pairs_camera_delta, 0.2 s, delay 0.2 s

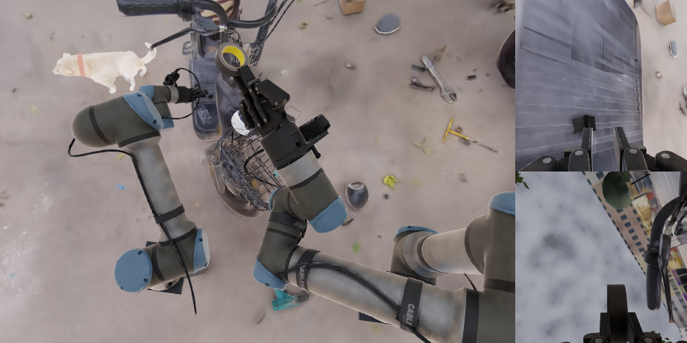R -26 -172 487, -52 -85 -7, -44 20 87, 18. L -261 -382 1319, 63 -25 74, 66 -33 -67, 22. Camera 1489, -6 -29 -95

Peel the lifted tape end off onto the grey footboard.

R: position x=+0 y=+0 z=+0 grip=-18 | L: position x=-14 y=+1 z=-20 rotation rx=+0.2 ry=-0.1 rz=-0.2 grip=+1
